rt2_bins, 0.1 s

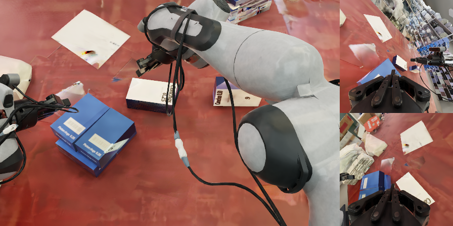R 689 64 169, 7 61 -79, 67 -62 -42, 0. L 551 261 188, 66 -54 -52, 1 -69 73, 0. Camera -13 -47 953, 58 2 -82, 3 -100 0

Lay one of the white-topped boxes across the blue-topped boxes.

0 129 119 126 125 131 117 255 136 123 127 130 134 119 255
